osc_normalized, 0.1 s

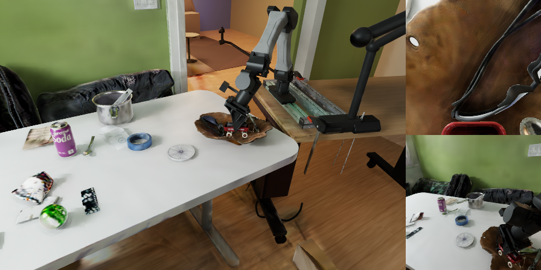R 304 290 55, 52 3 -85, -30 -93 -21, 47. Camera 566 1168 566, -12 -85 -52, -99 14 0

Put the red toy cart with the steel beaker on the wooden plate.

[0.000, 0.000, 0.000, 0.000, 0.000, 0.000, 0.96]
